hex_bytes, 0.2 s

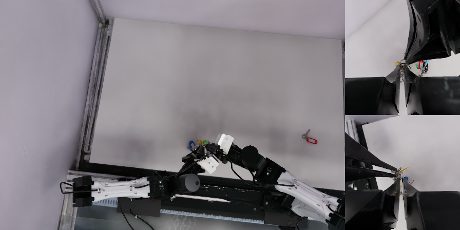R 134 1163 158, -85 31 43, 45 0 89, 1. L 105 1155 146, 58 28 77, 70 32 -64, 3. Camera 1369, 0 97 23, 100 0 0

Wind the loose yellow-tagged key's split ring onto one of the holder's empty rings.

800800800800800800FFF7F77FA7FD800800800FFF
